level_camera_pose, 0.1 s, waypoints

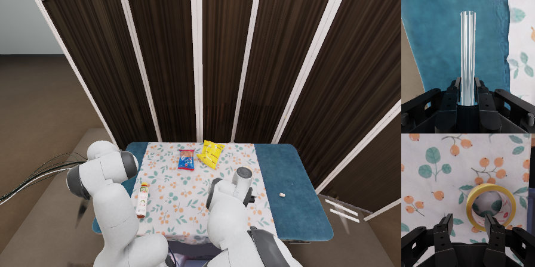R 182 995 423, -1 100 0, -13 0 -99, 47. L -555 1050 635, 0 100 -1, 98 0 -20, 18. Camera 1104, -1 71 71, 100 1 0
R546749356499600500487500401047 L361762409500600499598500480018

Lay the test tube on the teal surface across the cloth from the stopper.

R546749356499600500487500401048 L361770409500600500598500479000
